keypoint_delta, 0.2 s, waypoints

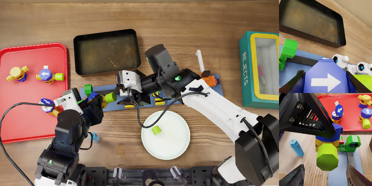R -64 715 227, -86 50 -13, -14 3 99, 49. L -150 731 217, 20 50 84, 82 -55 13, 45. Camera 906, 0 95 31, 100 0 0

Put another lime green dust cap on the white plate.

R489519491501502496505511505 L500500500490506499509493502
